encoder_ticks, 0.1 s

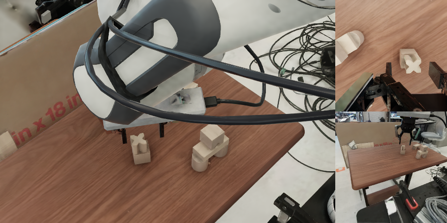R joints 7 26 -7 -119 4 145 28, 587 -2 75, 0 0 -100, 51 86 0, 58. Camera 187 302 751, 47 -42 -78, -67 -74 0
2127,2346,1966,692,2094,3697,2365,58

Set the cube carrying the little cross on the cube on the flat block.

2121,2412,1975,714,2106,3742,2355,58
